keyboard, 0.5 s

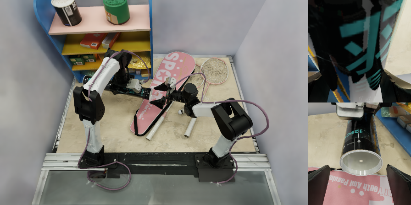R -3 778 481, -97 -1 24, 24 -1 97, 85. L -204 800 538, -1 100 -2, -26 -2 -96, 66. Camera 954, 0 87 49, 100 0 0

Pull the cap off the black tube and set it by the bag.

R> a8 f1 w2 L> r1 s1 x41
